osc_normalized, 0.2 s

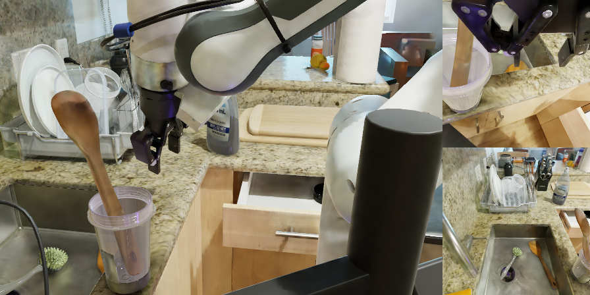R 298 174 343, 34 -8 -94, 53 -80 26, 58. Camera -348 383 644, 83 -41 -39, -44 -90 0

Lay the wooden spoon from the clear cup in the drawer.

[-0.054, 0.204, 0.179, 0.216, -0.063, -0.017, -0.31]
